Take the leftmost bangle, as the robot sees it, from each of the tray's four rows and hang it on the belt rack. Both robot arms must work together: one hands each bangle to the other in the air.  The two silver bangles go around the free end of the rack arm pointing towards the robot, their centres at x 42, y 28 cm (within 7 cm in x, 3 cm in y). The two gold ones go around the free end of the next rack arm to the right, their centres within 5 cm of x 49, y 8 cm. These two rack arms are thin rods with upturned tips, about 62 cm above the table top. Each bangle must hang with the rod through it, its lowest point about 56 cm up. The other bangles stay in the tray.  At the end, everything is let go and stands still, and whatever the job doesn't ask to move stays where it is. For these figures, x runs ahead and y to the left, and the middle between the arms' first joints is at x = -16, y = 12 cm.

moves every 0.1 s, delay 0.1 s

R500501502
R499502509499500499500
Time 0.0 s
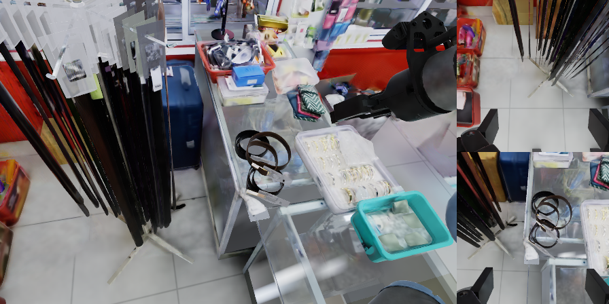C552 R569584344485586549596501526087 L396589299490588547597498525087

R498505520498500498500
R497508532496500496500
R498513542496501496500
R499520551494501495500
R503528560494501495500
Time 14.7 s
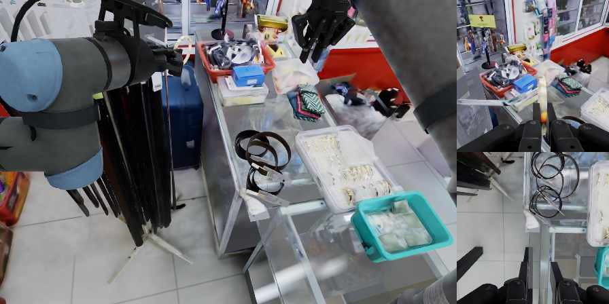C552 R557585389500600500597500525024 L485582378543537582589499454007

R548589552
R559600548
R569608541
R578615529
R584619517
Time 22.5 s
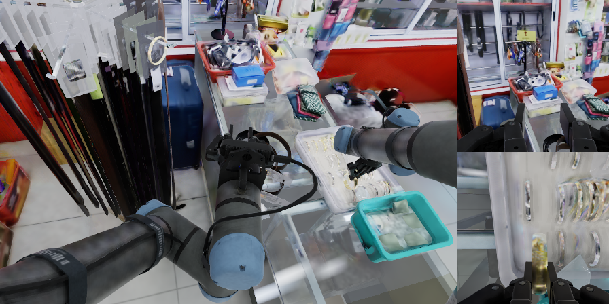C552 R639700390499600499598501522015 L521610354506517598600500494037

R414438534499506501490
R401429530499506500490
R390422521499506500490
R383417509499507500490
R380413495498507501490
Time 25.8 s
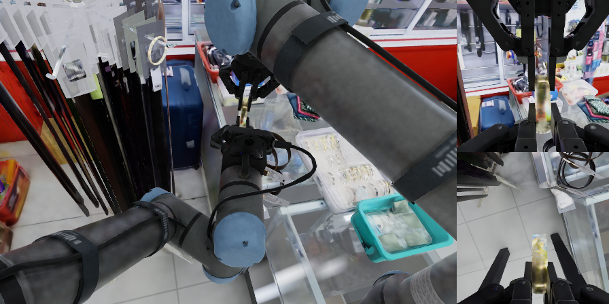C552 R522605367500600494600500494015 L522610362506517598600500494015

R500492499499500501517
R500488500500500500507
R503485501 L497496501500501500490
R506487502501499500500 L493493503499502500490
R509487503501498500500 L490491505499503501490
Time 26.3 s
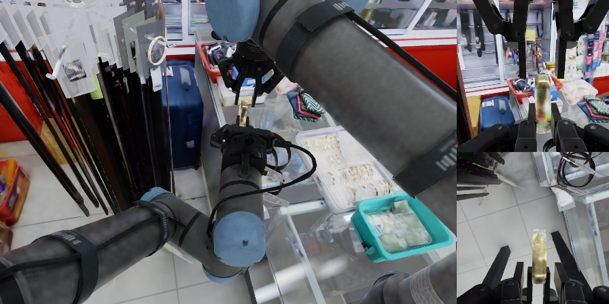C552 R522600367499600493600500494032 L522610362507518598600500493015

R507490502 L492494503
R517483506501495500495 L481486508497506501490
R526478510502492500495 L469477513495510501490
R535471513502490500495 L457467519493513502490
R535470513502490500500 L458468519494513502490
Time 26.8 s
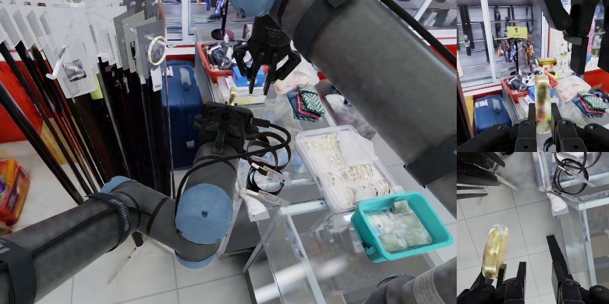C552 R530593370499600495600501502027 L513603366517523596599500483015

R536470513502490500500 L457467519493513502490
R536471513502490500500 L458467519494513502490
R535472513502490500500 L459466519494513502490
R535471513502490500500 L459467519494513502490
R528477511502492500500 L467473515495511501490
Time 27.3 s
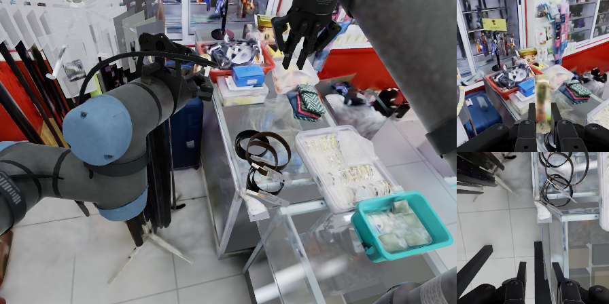C552 R546579376500600498598501518026 L494588375536533587593500462015

R522482508502494500500 L474479511496508501490
R511492504501497500500 L487490505498504501490
R505497502 L494494502
hold
hold
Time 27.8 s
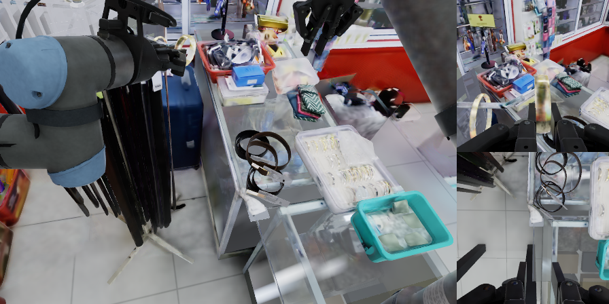C552 R552573379499600500597501525026 L486582378543538582589499454015

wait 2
R502504503
R504516514
R509534530
R516554546
R525571556
R535588561
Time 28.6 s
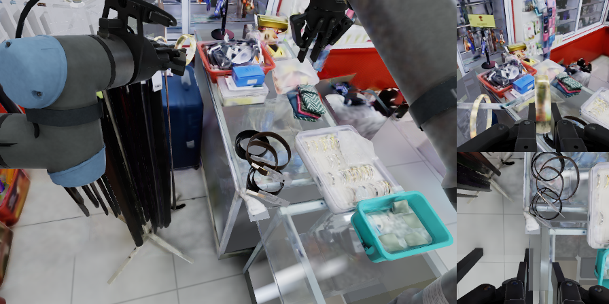C552 R556587391499600500597500525026 L486581378543538582589500454015

R546603560
R557615556
R567623547
R576629534
R581631519499499500500
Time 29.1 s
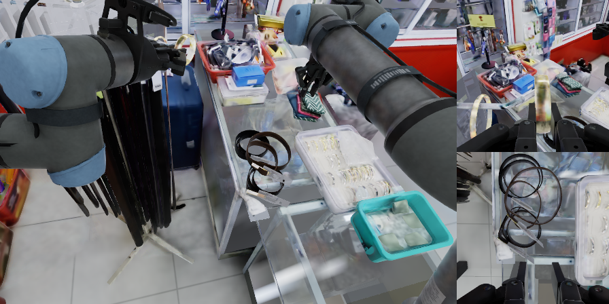C552 R581636417500600500597500525026 L486581378543538582589500454015

R583629504
R580622490
R575613478
R567600470
R557586466
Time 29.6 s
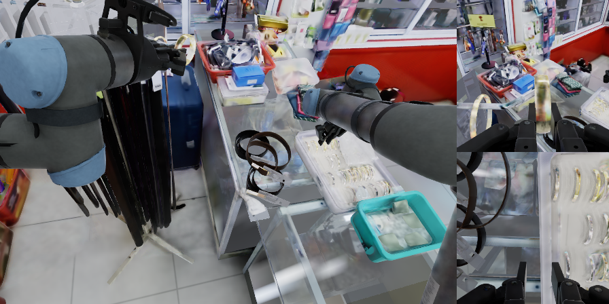C552 R617692416500600500597501525026 L486581378543538582589500454015

R545568467
R532550472
R520530481
R508514491
R502504497
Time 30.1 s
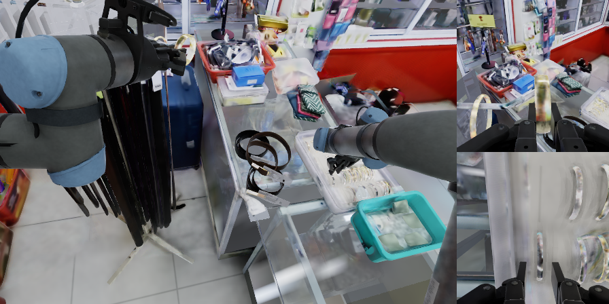C552 R634717404499600500597501525026 L486581378543538582589500454015

R500501499
R500501499
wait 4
R500502500500500500493 L496501502
R500505500500499500493 L492501505
R500506500500499500494 L488502507
R500506500 L488504507
